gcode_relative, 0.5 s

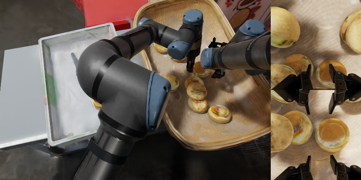R 575 -411 76, 2 8 -100, 95 -31 0, 48. L 611 -301 75, -8 -22 -97, 95 -32 -1, 45. Camera 72 -11 894, 45 0 -89, -2 -100 -1

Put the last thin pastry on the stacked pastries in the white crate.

T1 G91 G1 X-16.3 Y6.8 Z5.7 A1.3 B0.2 C3.4 S48.2
T2 G91 G1 X-23.0 Y8.1 Z6.0 A0.9 B0.0 C3.4 S44.6
